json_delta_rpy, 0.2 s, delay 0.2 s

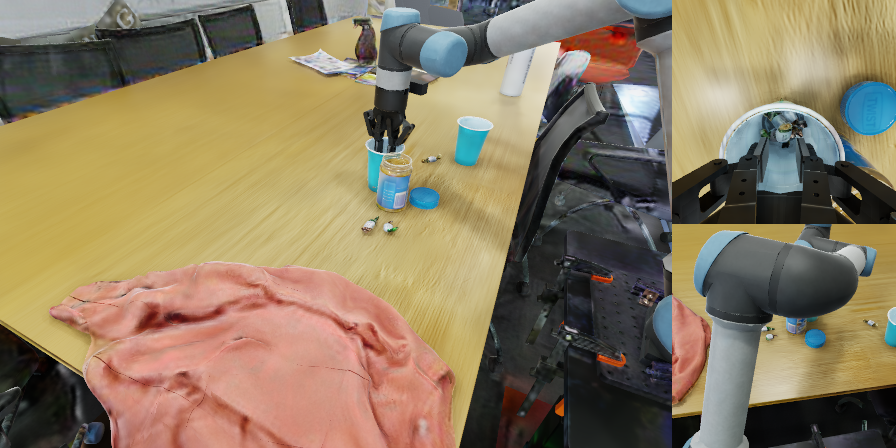R 675 -102 108, 0 0 -100, -100 8 0, 25. Camera 253 687 536, 46 -66 -60, -80 -60 4

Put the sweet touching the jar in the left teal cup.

{"arm": {"position": {"x": -2.9, "y": 3.6, "z": 33.9}, "rotation": {"roll": -0.1, "pitch": -0.1, "yaw": 10.6}}}
